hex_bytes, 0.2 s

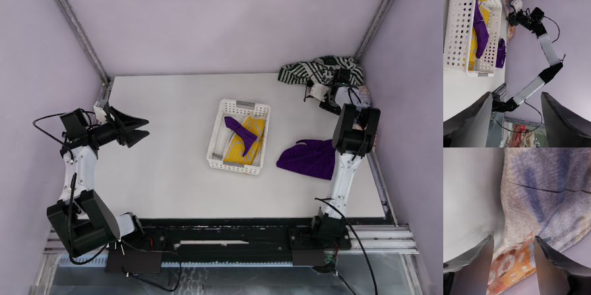R 491 922 725, 28 84 46, 41 -54 74, 39. L -266 697 480, 75 21 63, 21 -97 8, 50. Camera 953, -2 87 50, 100 3 0

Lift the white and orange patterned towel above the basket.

8047CE864800800800895800800800800800800684
